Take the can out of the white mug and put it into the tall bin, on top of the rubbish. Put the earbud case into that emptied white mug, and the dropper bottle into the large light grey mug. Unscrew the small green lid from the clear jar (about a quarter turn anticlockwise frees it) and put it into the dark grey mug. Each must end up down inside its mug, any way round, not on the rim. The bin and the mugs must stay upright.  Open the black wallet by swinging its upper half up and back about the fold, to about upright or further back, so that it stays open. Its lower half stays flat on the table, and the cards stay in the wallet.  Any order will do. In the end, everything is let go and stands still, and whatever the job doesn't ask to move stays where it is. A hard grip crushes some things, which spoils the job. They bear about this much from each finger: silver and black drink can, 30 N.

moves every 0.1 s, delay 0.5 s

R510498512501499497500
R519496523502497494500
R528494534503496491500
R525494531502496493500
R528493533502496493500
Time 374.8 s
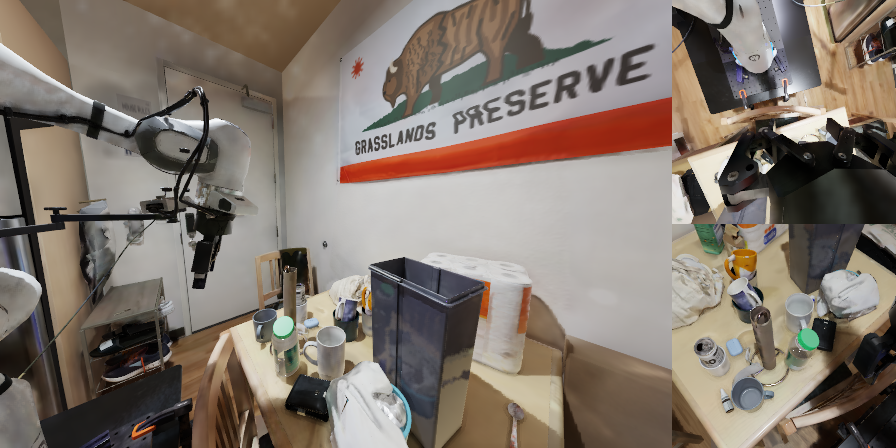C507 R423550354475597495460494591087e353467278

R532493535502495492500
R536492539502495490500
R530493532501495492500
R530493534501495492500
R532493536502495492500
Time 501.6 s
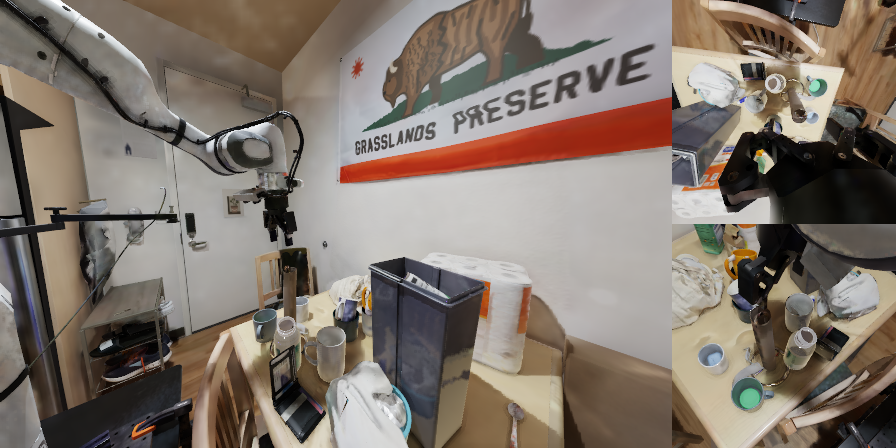C507 R457540398505600506426500568087e382459297

R499502499
R499502499
hold
hold
hold
hold
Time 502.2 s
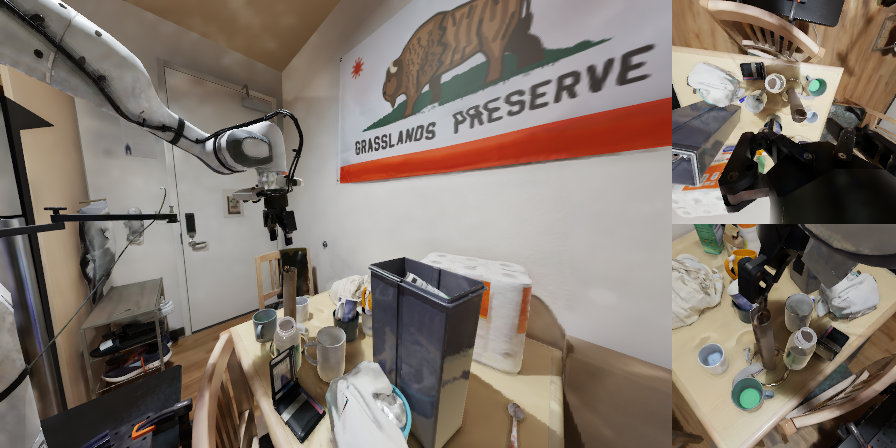C507 R457539398505600507427499568087e382459297

hold
hold
hold
hold
hold
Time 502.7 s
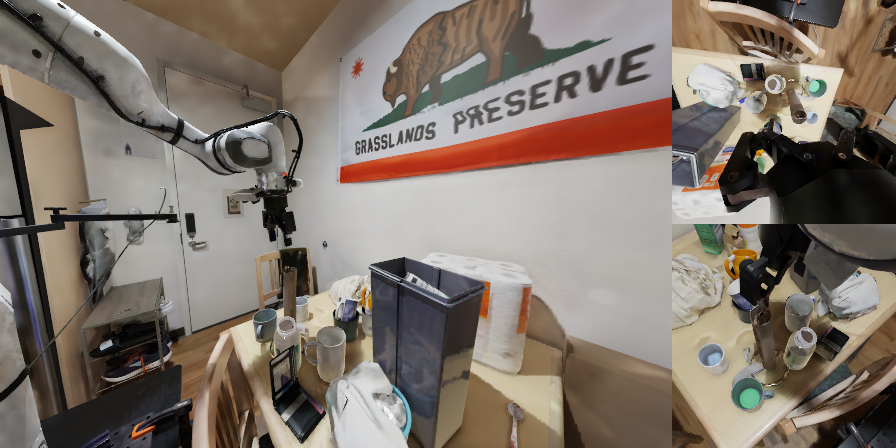C507 R456540398505600507427499568087e382459296

hold
hold
hold
hold
hold
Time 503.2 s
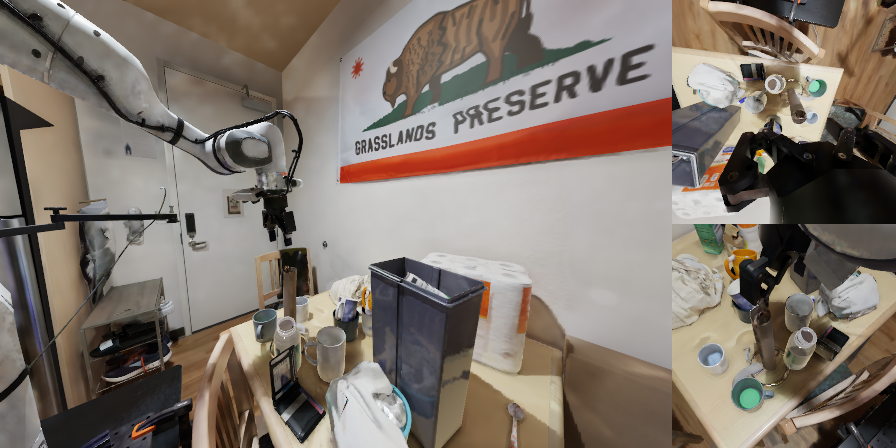C507 R456540398505600507427499568087e382459296

hold
hold
hold
hold
hold
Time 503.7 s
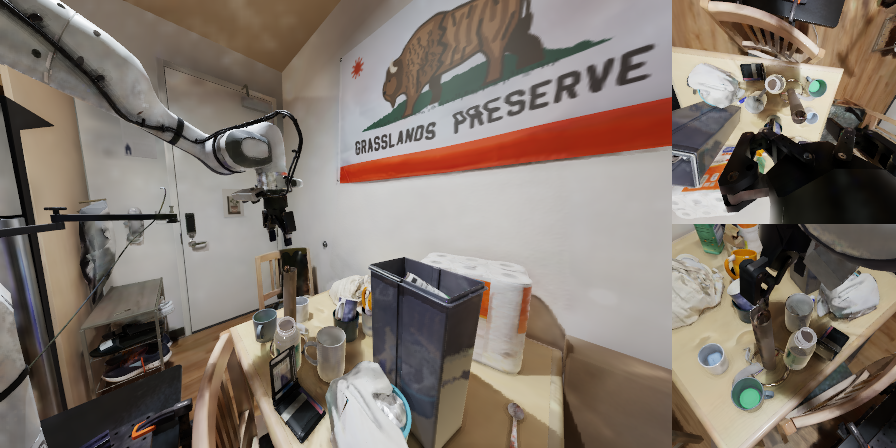C507 R456540398505600507427499568087e382459296

done
